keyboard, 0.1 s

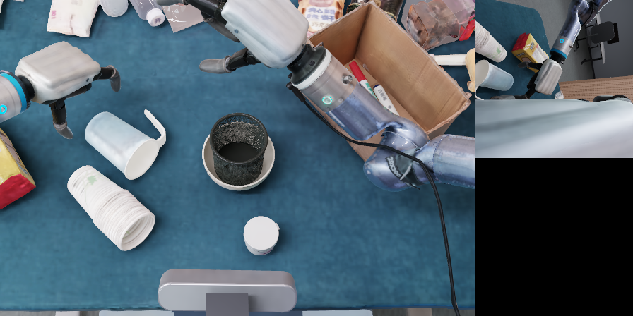R -58 542 417, -90 43 -2, -42 -87 25, 94, tips -19 74 135, -30 158 143, -34 76 91, -46 75 79, -60 76 58. L -232 766 438, 28 94 -18, 62 -3 78, 95, tips 7 73 135, 17 159 137, 25 79 87, 42 76 78, 55 79 64. Camera 859, 1 91 42, 100 -1 0

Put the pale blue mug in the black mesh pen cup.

R> z7 L> d1 f6 s1 e1 x3
